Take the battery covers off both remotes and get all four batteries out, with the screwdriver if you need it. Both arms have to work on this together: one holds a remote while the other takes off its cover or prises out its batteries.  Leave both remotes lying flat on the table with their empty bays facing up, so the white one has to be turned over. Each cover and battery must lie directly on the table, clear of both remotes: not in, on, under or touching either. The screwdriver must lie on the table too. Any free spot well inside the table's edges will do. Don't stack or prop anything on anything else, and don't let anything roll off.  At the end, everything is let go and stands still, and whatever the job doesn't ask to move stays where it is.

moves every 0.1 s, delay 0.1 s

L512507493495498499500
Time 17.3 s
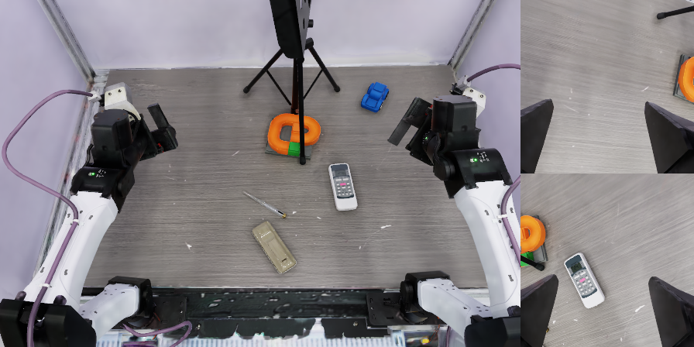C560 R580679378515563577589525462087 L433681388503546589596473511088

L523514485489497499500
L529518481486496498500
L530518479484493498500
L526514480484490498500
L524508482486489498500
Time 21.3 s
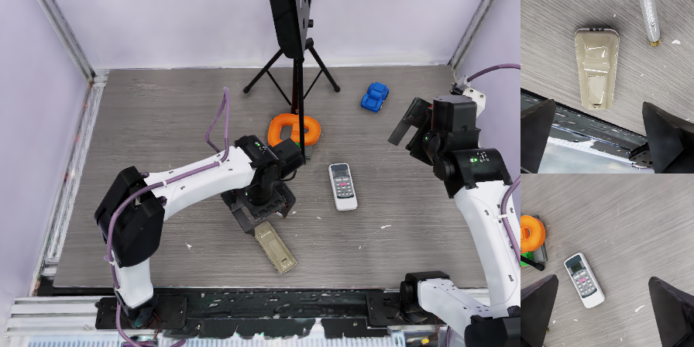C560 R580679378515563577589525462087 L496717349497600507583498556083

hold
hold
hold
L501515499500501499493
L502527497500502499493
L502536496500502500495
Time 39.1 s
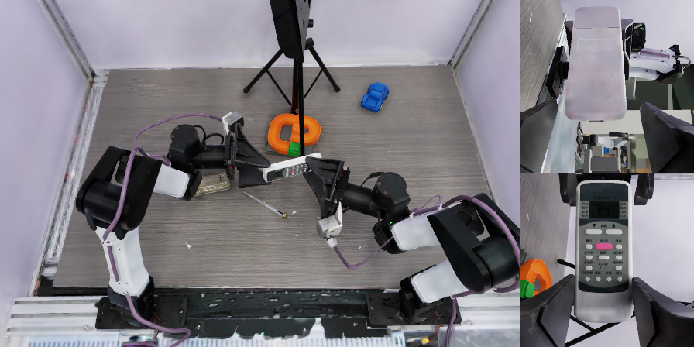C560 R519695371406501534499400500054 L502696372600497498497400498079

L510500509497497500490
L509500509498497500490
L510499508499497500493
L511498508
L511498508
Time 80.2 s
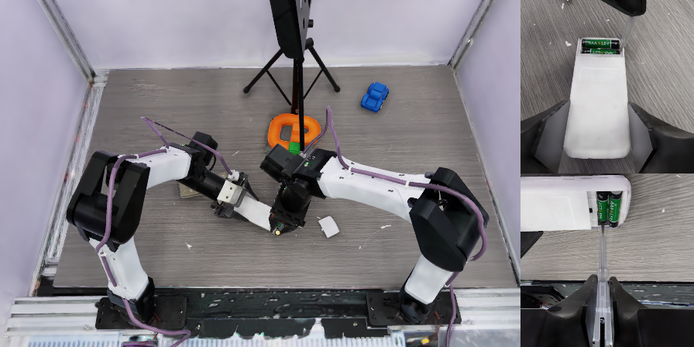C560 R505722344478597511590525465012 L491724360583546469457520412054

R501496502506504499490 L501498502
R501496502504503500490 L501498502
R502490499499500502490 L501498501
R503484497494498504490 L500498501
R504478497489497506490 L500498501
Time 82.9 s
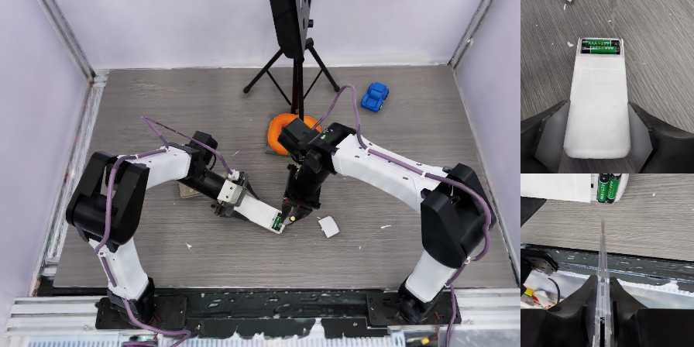C560 R511711348467594491594531483012 L491723360584546470457521412054

R516481512517474509490
R517482512517474509490
R516484513517474509490
R515486513517473509490
R515487513517473509490
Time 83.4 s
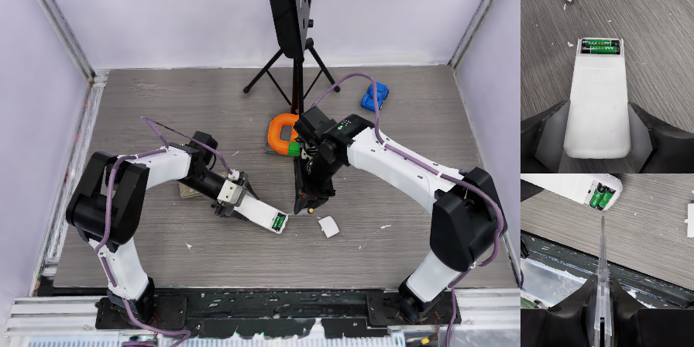C560 R518708353462592495591538514012 L491723360584546470457521412054

R515488513518473509490
R515489514518473510490
R514489514518473510490
R514492515518473510490
R513494515518473509490
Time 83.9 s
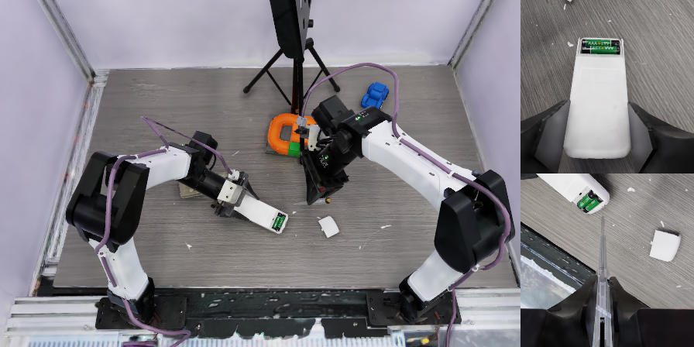C560 R525707359456590497580541544012 L491723360584546470457521412054

R513494516518473509490
R512495516518472510490
R512496517518472510490
R511497517518472510490
R510499517517472509490
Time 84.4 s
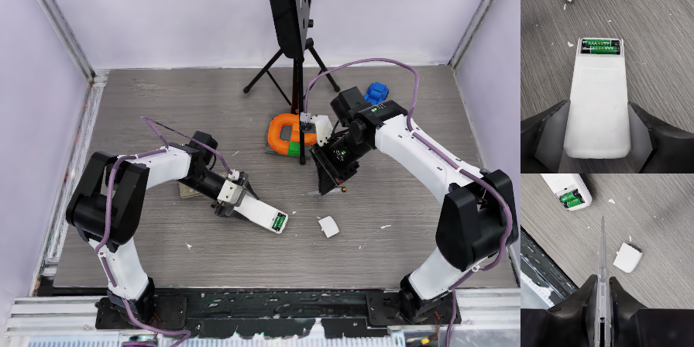C560 R531707366449586498560537571012 L491723360584546470457521412054

R509500517516472509490
R509502518516472509490
R509502519515473509490
R509502518515473509490
R508502518515473509490
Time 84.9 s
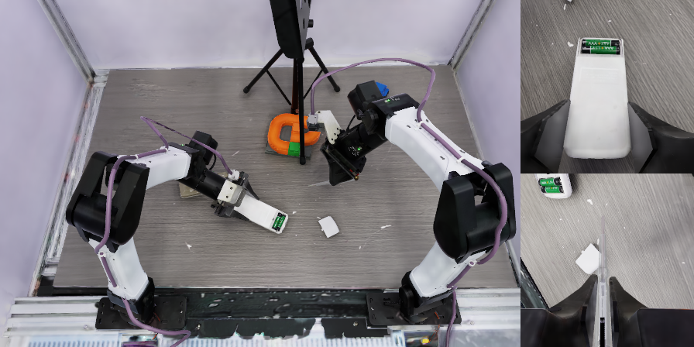C560 R537709373443582496534527590012 L491723360584546470457521412054

R507503517515472509490
R507503517515472509490
R507504517515472509490
R507505517515473509490
R506507516514473510490
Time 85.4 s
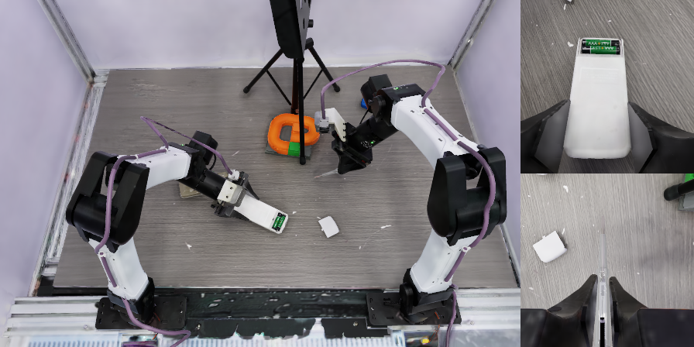C560 R542712382439579492503512599012 L491723360584546470457521412054

R506507515514473510490
R502504509510480508490 L504496502501504507490
R498499502506487506490 L507492503503508513490
R494495496503492505490 L509489504504511520490
R493494495501496504490 L506496497502513525490
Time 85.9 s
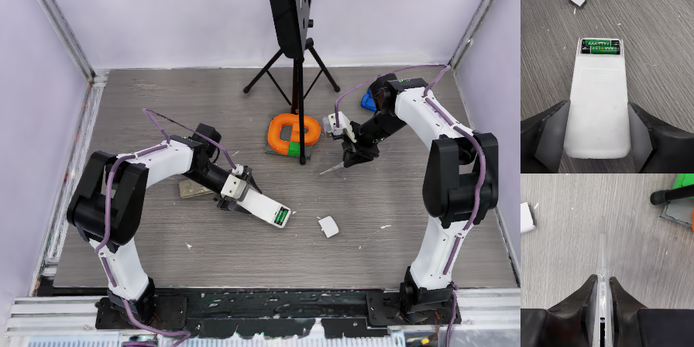C560 R545715387437577488482500598012 L495717365581551470452526416054

R493494495500498504490 L499506491499512529490
R493495495499499504490 L494512490497512532490
R494495496499499503490 L491513490497511533490
R496496496 L491510491499512533490
R498497498 L491510489501510533490
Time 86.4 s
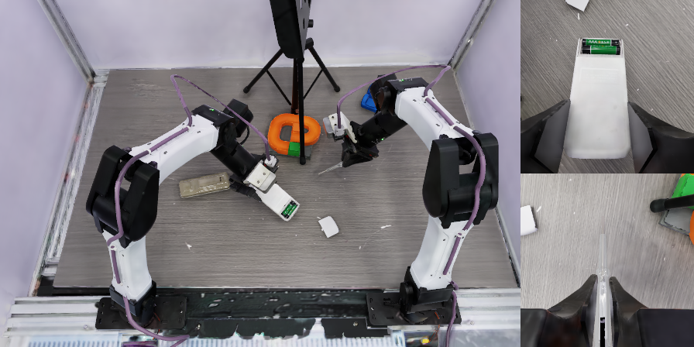C560 R544714386435575487480500598012 L502711366560571464435518426054

R499498499 L490510486504508533490
L490513482507504533490
L490514481511500532490
L491514484514497531490
L492510488517495529490
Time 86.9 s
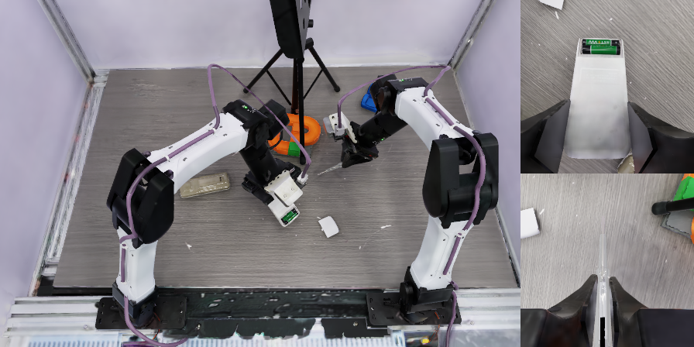C560 R543714386435574486480500598012 L507711359534589468424506435054

L494506492520494527490
L496502496522493525490
L497500499522494522490
L496500501521494520490
L493503503518494519490
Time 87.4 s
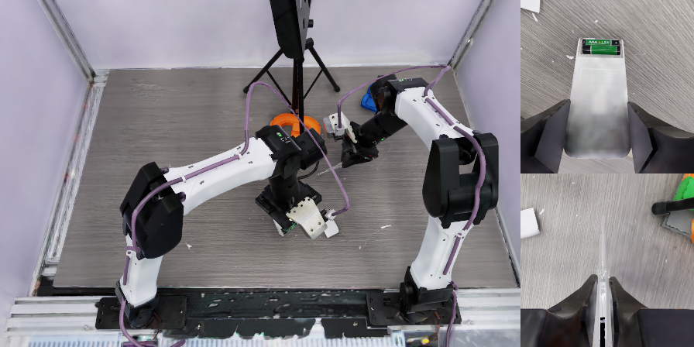C560 R543714386435574486480500598012 L511712353513598488424502435054

L490506506514494516490
L490508506512494516490
L489511504511495516490
L492511502512496517490
L493510499512497517490
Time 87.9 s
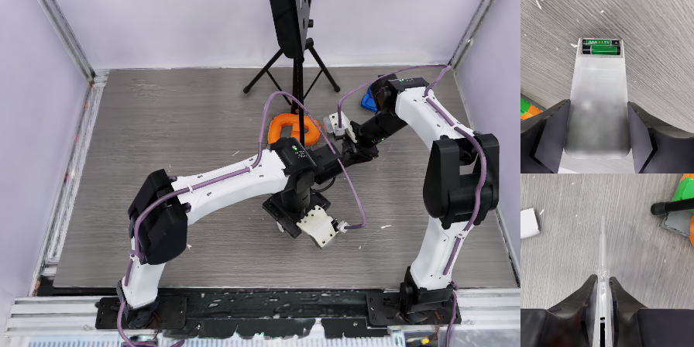C560 R543713386435575487480500598012 L512711352504600501426504433054

L492509501511497516490
L490509504508497513490
L487508507506497512490
L487508508505497510490
L488508507504498510490
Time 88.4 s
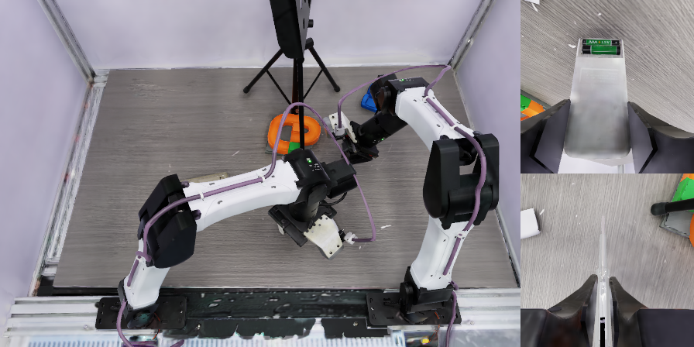C560 R543713386435575487480500598012 L513711350498600506426503432054

L488509507504498509490
L490508506503499508490
L493505504503499506490
L495501503502500503490
L498500501
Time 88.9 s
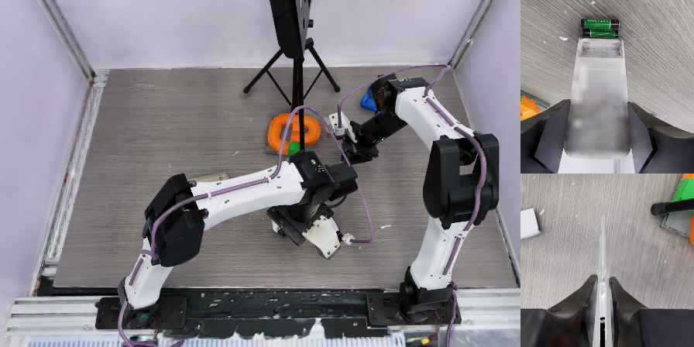C560 R543713386435575487480500598012 L510714352490599509427499431054

hold
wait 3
L492491506495496495490
L484481514490492491490
L476473520486488486490
L471465526485485483490
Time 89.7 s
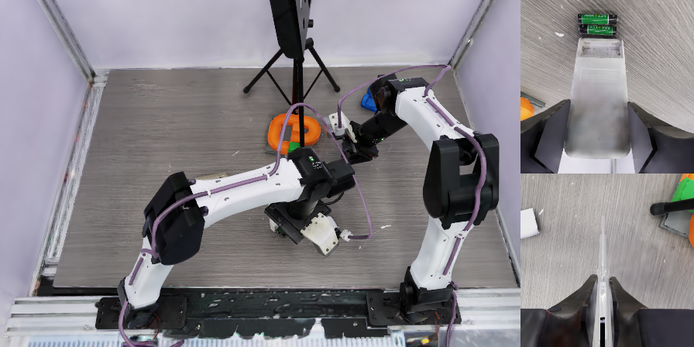C560 R543713386435575487480499598012 L507713355492600503432496426054

L471464524486486479490
L473468519486489477490
L472480516486490476490
L470490515486491477490
L479498507489495482490
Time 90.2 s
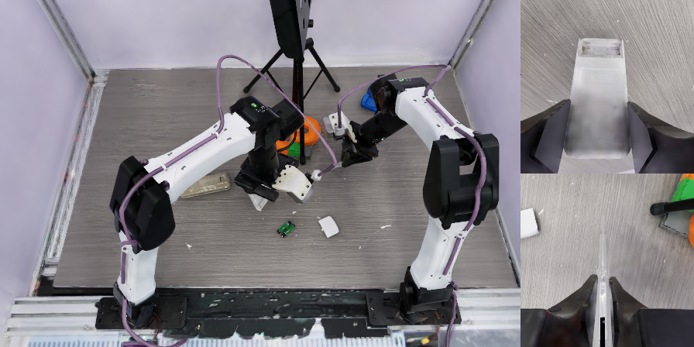C560 R543713386435575487480499598012 L492704368514598489451498413054

L483500509491495480490
L484499512492495478490
L489497510494496480490
L483495518496493478490
L483497519496493477490
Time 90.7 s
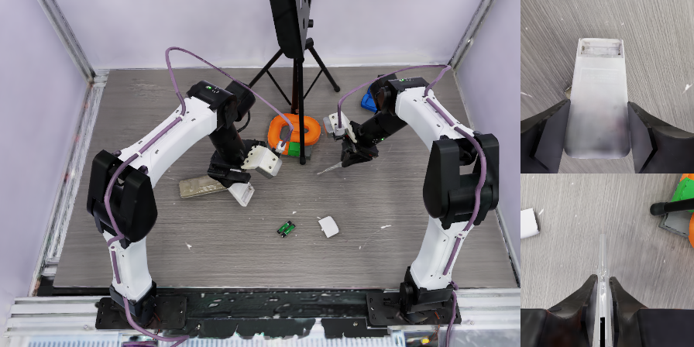C560 R543713386435575487480499598012 L480706374530594482463494407054

L490496513497495479490
L486497518498494477490
L486499520498493476490
L491499514498495478490
L487501519498493477490
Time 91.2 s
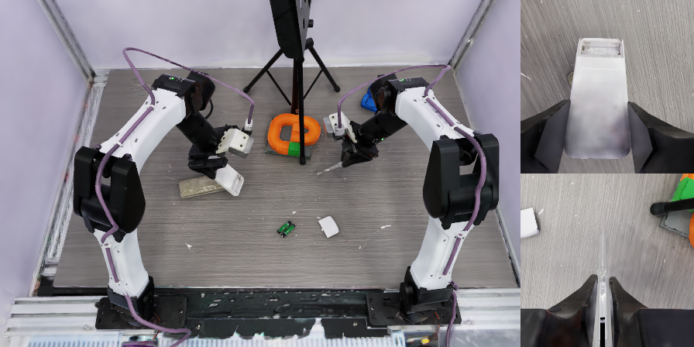C560 R543713386435575487480499598012 L469706382549585483474496403054

L486506521498493476490
L492507516498495479490
L488510521497492477490
L488509524498491475490
L487509531499489472490
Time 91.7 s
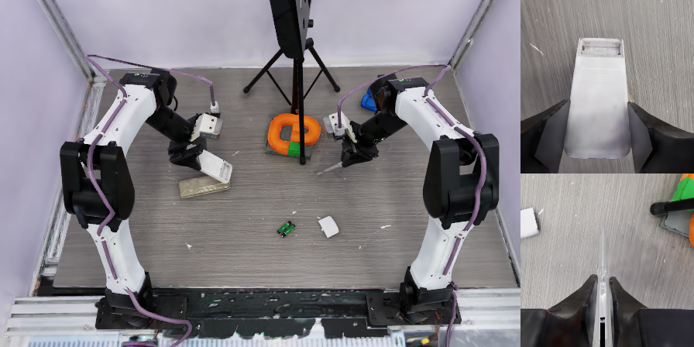C560 R543713386435575487480499598012 L461708389565575487485496401054

L485509538501487470490
L488506543504487469490
L493502546507487469490
L496499551509486469490
L496499553510485469490
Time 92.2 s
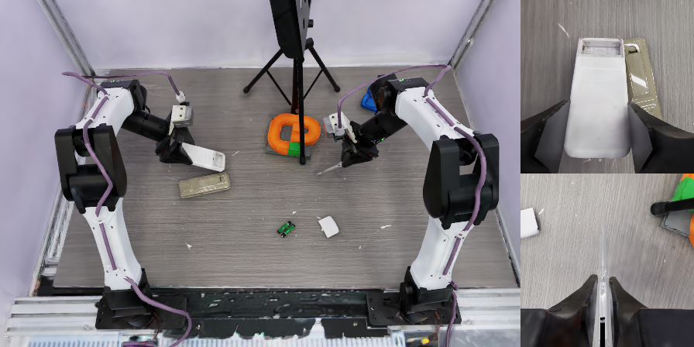C560 R543713386435575487480500598012 L451717401584555498502493400054

L499494542509488475490
L500495543509488476490
L501496545509487476490
L502497540508489478490
L500512532506491480490
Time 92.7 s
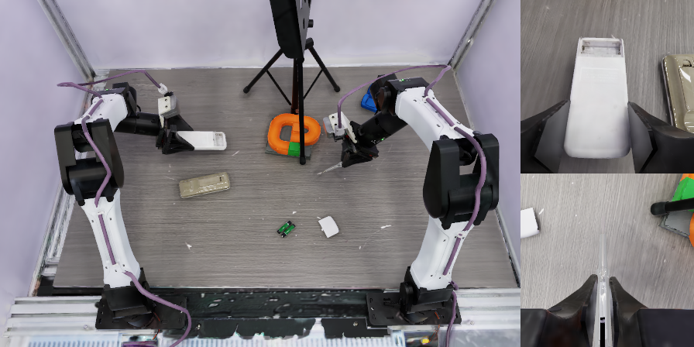C560 R543713386435575487480500598012 L449720415592537516517499401054

L500524524504493483490
L500528516504495486490
L500528510504498488490
L500513507505499490490
L499504505505500493490
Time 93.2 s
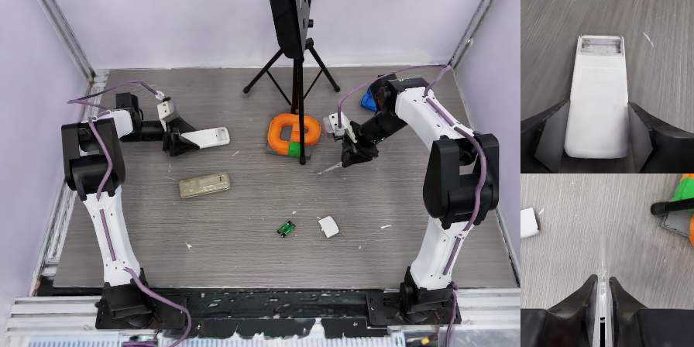C560 R543713386435575487480500598012 L449730420594528522523498403054

L498501501503500494490
L498500500503500495490
L498500499502500495490
L498500498502500495490
L499500498501501495526
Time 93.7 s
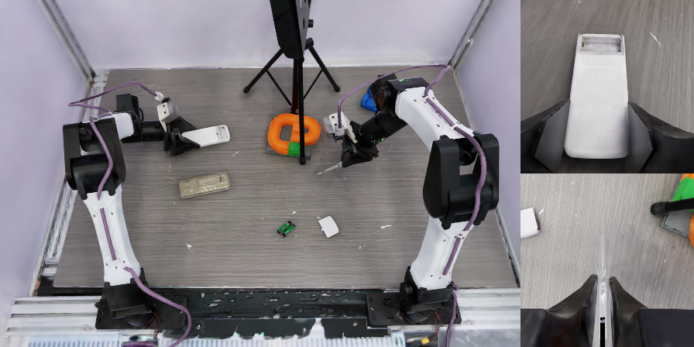C560 R543713386435575487480500598012 L449731421594526523524500403054

L499500498501501496526
L501499498500501497523
L502497499
L502497500
L501498500
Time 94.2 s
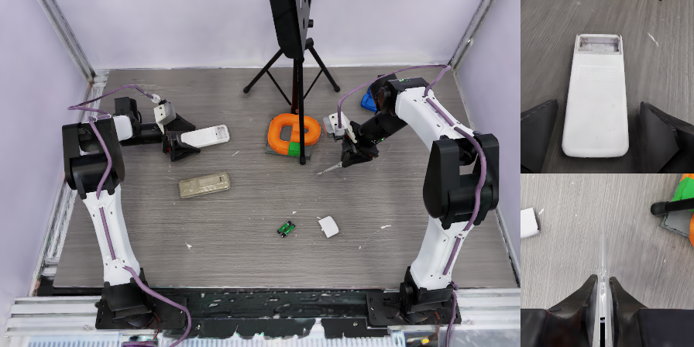C560 R543713386435575487480500598012 L449731420595522523524498403079

hold
L498489500
L496479499
L494470499
L492459501
L491458489504500501500
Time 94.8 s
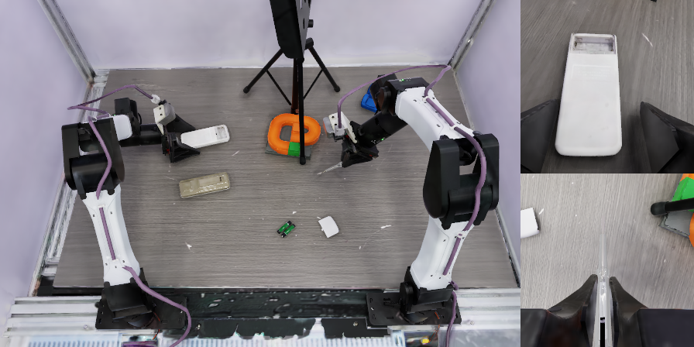C560 R543713386435575487480500598012 L448730419595522522523495403079

L492459474505500501500
L494467473504500501500
L496478463
L497486460
L498491456
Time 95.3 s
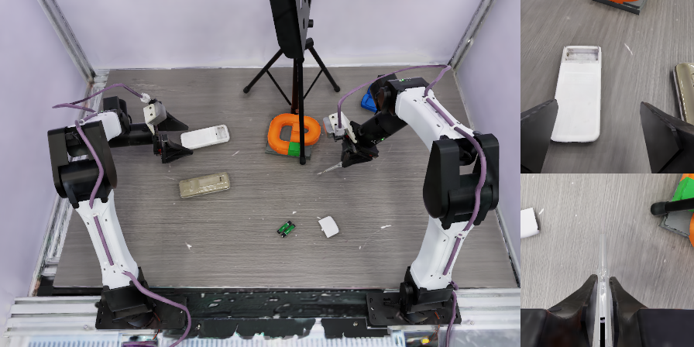C560 R543713386435575487480500598012 L446722410595522523524498403079

L497489455
L497486457503500502500
L497487458502500502500
L498488469
L498490475
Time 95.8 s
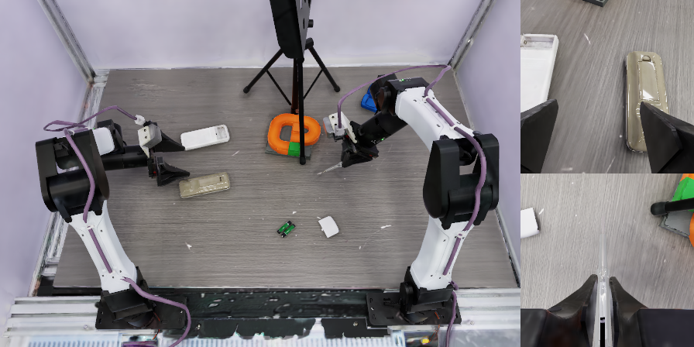C560 R543713386435575487480500598012 L445720394595522523524498403079

L499493477
L499495475
L498493477
L498493481
L499493482
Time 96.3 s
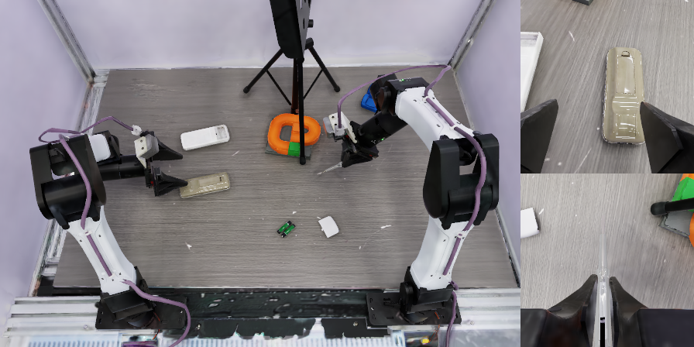C560 R543713386435575487480500598012 L444720388595522523524499403079

L500494483
L500494483
L499494484
L499494486
L499494488
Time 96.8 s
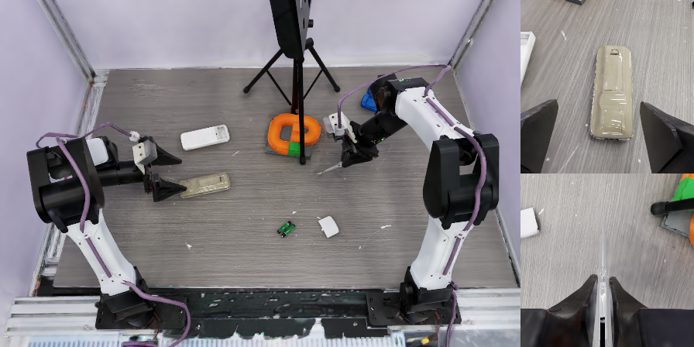C560 R543713386435575487480500598012 L444720384595522524524500403079

L500495490
L500495492498501502500
L499495492498501502500
L499495493498501502500
L499495493498501503500
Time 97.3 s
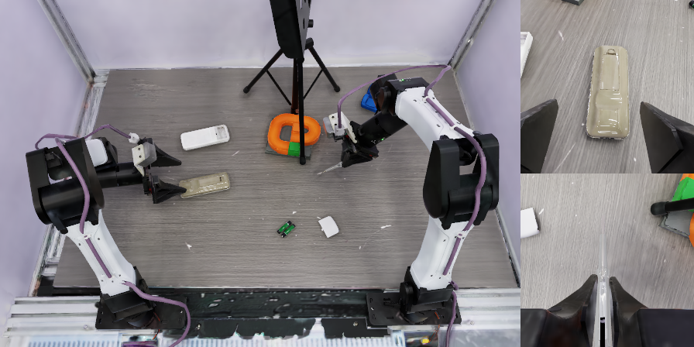C560 R543713386435575487480500598012 L445719383595521523524500403079

L499496495
L499498496
L499501497
L499503498
L499503499
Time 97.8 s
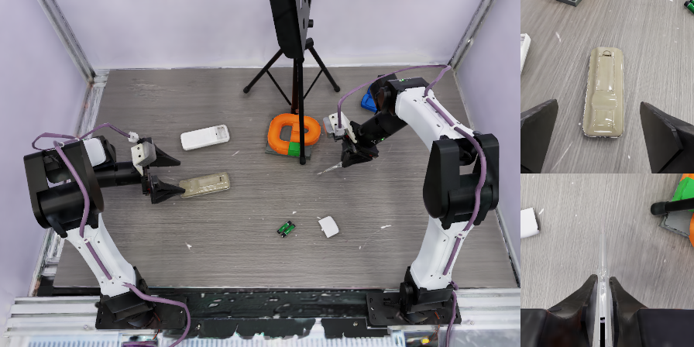C560 R543713386435575487480500598012 L444718382595524522523500403079

L500502500
hold
hold
hold
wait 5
L506515500501501499493
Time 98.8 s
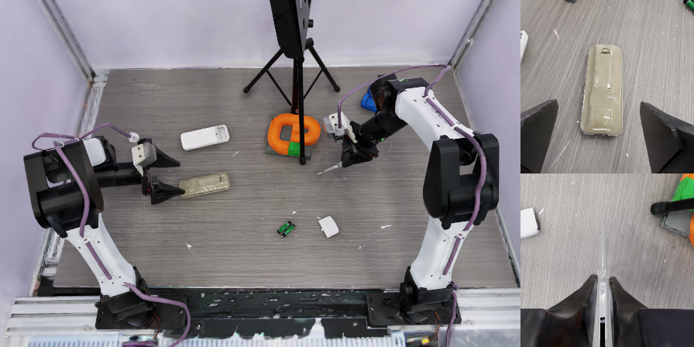C560 R543713386435575487480500598012 L444718382594525522523499403079

L511529499501503499493
L514535498500503499494
R485498502 L511533499
R471496504 L508526501
R458494506 L504521503
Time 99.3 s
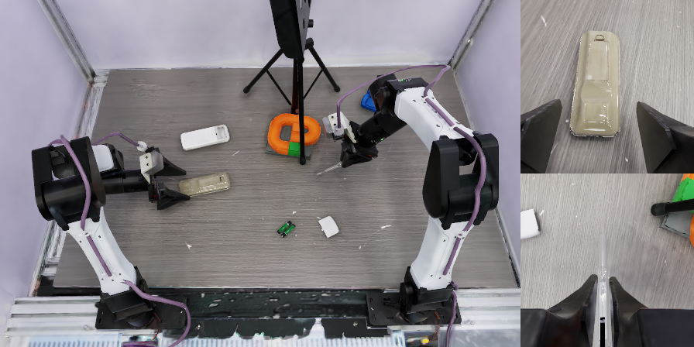C560 R541713385435575486479501598012 L447727381595525521521499402072

R467494508 L503516502
R467494514502501500490 L504510500
R466496516502502500490 L504505499
R458497518 L504503498
R466499514 L504503498
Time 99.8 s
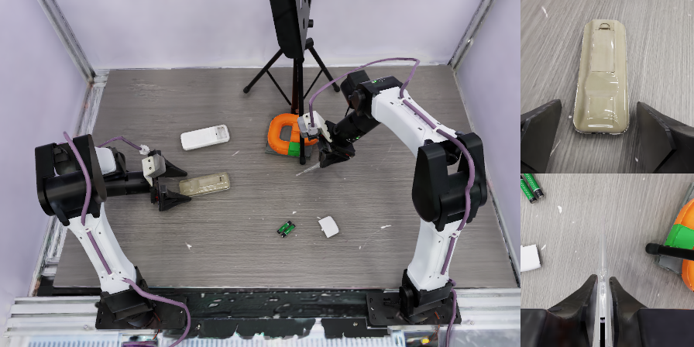C560 R526711385436575484477501597012 L446731382594525521522501402072

R466500514 L505503497
R466501516502503499490 L505503497
R458501518503502499490 L504502498
R465501516503501500490 L502500499
R464502514
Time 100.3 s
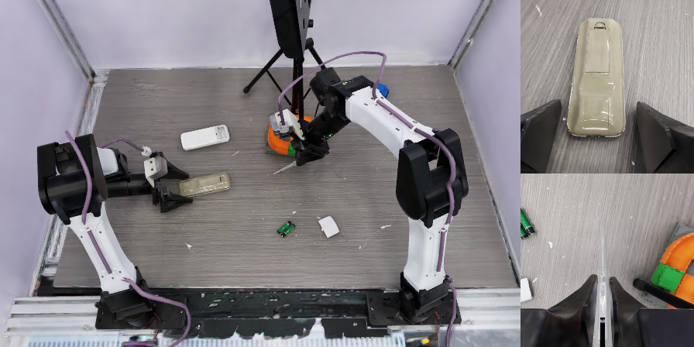C560 R511712386437575483475502597012 L447732381595525520521500402072

R464502516502503500490 L500498501
R457502519503503500490 L500498501
R465502517503502500490 L500498501
R465505513503501500490 L500498501500500499460
R470506514503502500490 L500499501500500500460
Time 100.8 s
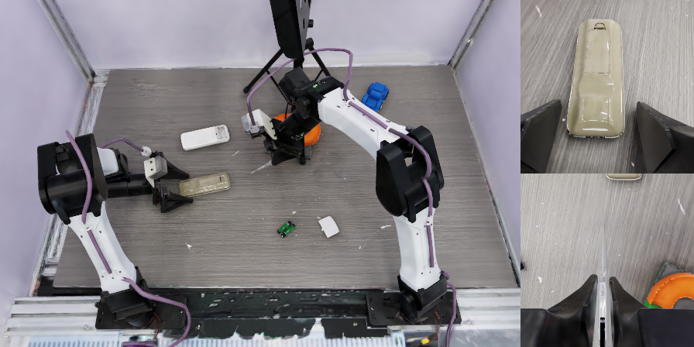C560 R498713387438576482475503597012 L447732381595524520521500402060

R469506516503502501490 L500499501500500500470
R470506515503502501490 L499499501500500500482
R475504512503501501490 L499499501500500500482
R480504512504501501490 L499499501500500500482
R483504511504501501490
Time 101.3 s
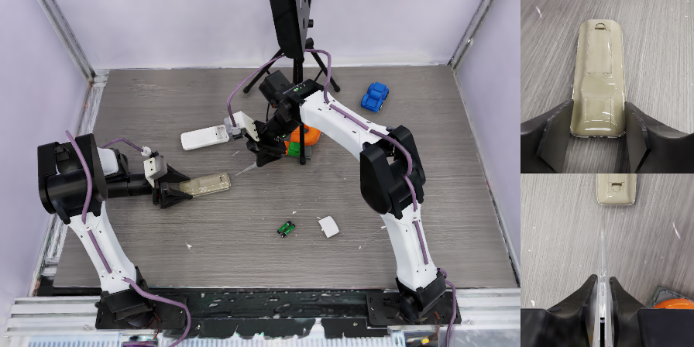C560 R490716388438576482476503597012 L447732381595524520521499402049

R485505511504502502490
R485506511504501502490
R485505511504501502490
R486507510503501501490
R486508510503501501490
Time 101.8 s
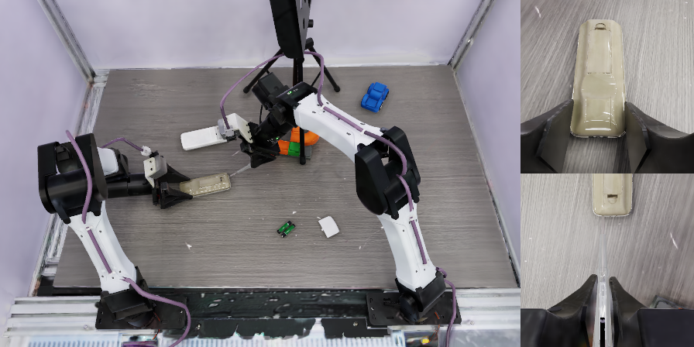C560 R487717388438576483477503597012 L448732381595524520521498402049

R488505511504501501490
R490501511504501502490
R491499512505501502490
R492498512504501502490
R493499512504500502490
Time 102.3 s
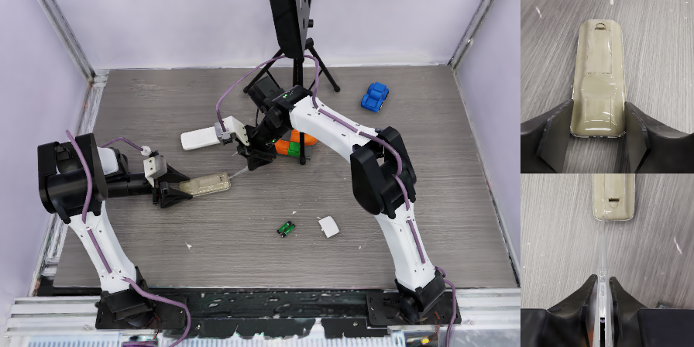C560 R485719388438577483477503597012 L448732381595524520521499402049

R493499511504500502490
R494500509504500502490
R497500506
R498500504
hold
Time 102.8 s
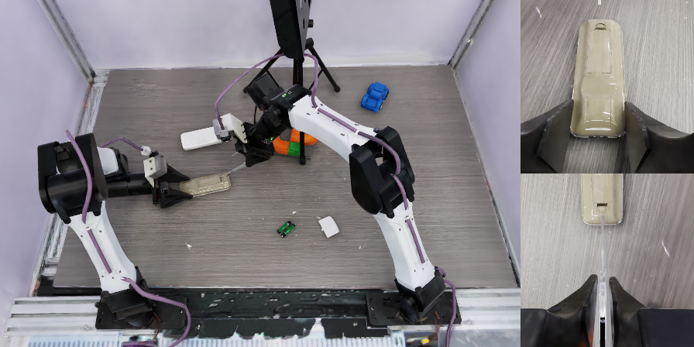C560 R483718390437576486478499597012 L448732381595524520521499402049

hold
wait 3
R500503499
R500505498
R500508497
R500512495
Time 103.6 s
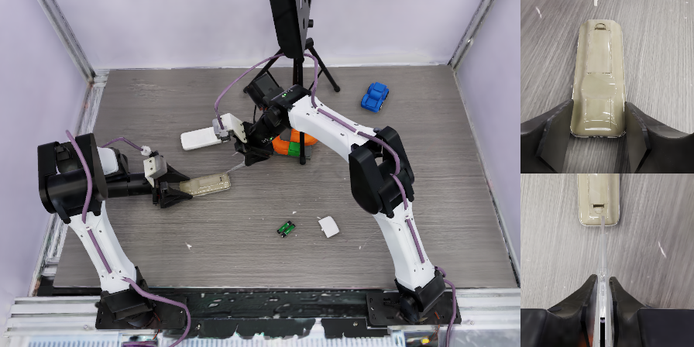C560 R483718391436576487478498597012 L448732381595524520521499402049

R502513494
R502510494
R503507495
R503506496
R504506495
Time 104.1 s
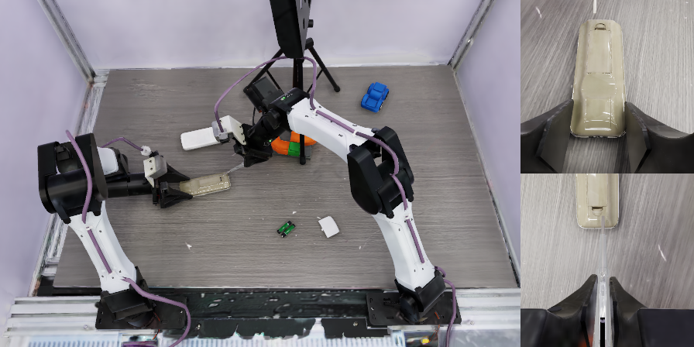C560 R482720391436576487477497597012 L448732381595524520521499402049

R504505495
R503505495
R502502497
hold
R500497500
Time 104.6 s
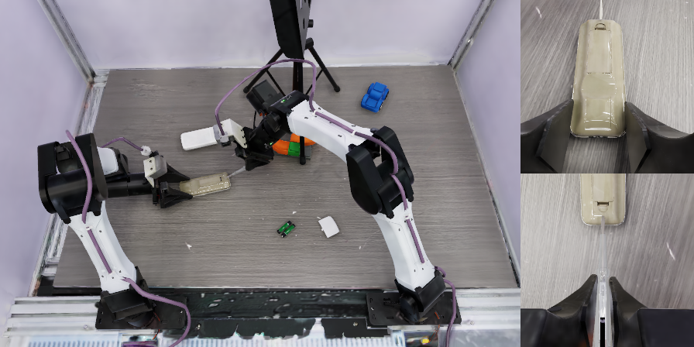C560 R483723390437576486477500597012 L448732381595524520521499402049

R500497500
R500497500
R500497500
R500497500
R500497500
R500497500
R500497500
R500497500
R500497500
R500497500
R500498500
R500498500
R500498500
R500498500
R500498500
R500498500
R498500500
R496502500
R496502500
R497502501
R498502501
R499502502
R498503502
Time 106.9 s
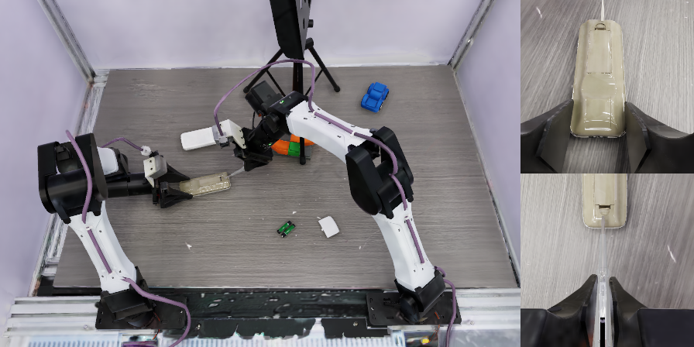C560 R482722389437576486477499597012 L447732382595524520521499402049

R496503501
R494504501
R493504500
R492505500
R492505501
R492505502
R493504503
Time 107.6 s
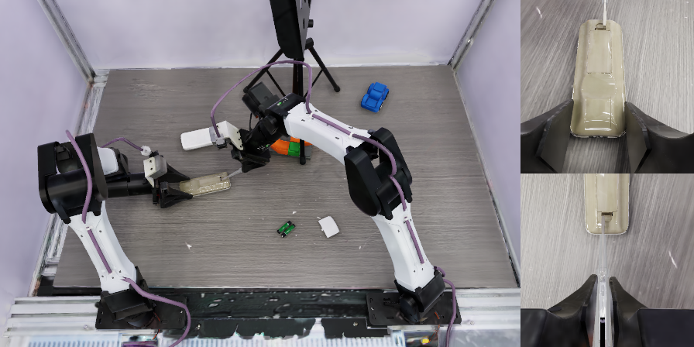C560 R481722388437576485477499597012 L447732382595524520521499402049

R494504504
R495504505
R496504505
R496504505
R496505504
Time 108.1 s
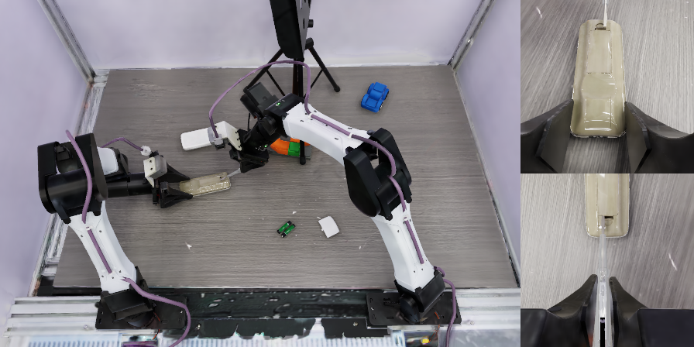C560 R480721388436576486477499597012 L447732382595524520521499402049

R498508502
R499510500
R501509499
R500504500
hold
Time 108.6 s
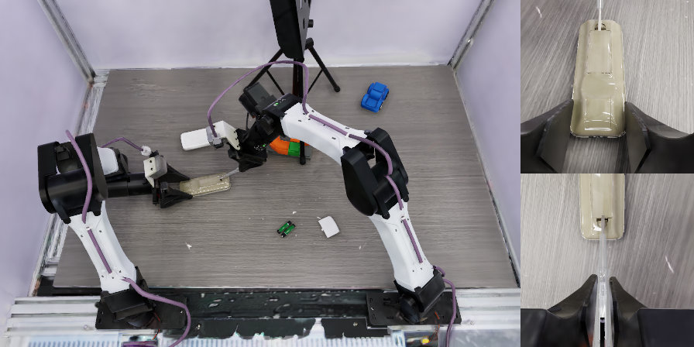C560 R479723389437576486477499597012 L447732382595524520521499402049

hold
R503499500500499497490
R506497501500499494490
R509496501500498491490
R513495499500498489490
R513498496499498490490
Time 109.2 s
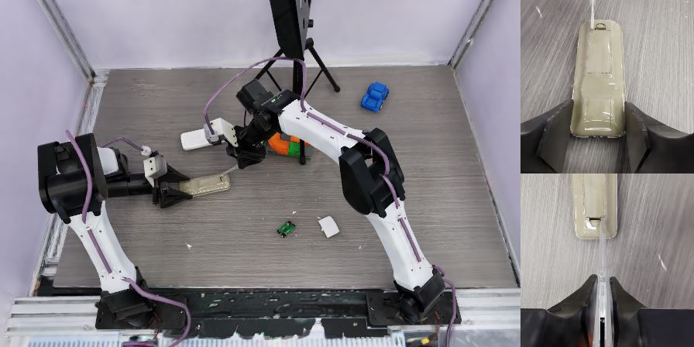C560 R479721392440579488478498597012 L447732382595524520521499402049

R512501493499498492490
R511503492498498494490
R508503493498498496490
R505504494499498498490
R501506495
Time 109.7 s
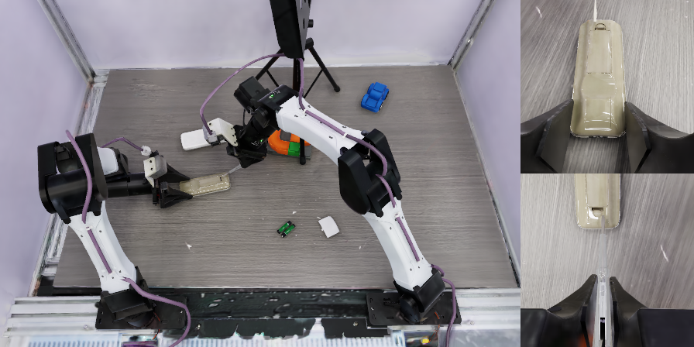C560 R481721391444582487477500597012 L447732382595524520521499402049

R500506495
R500506496
R501506496
R502506498
R502505498
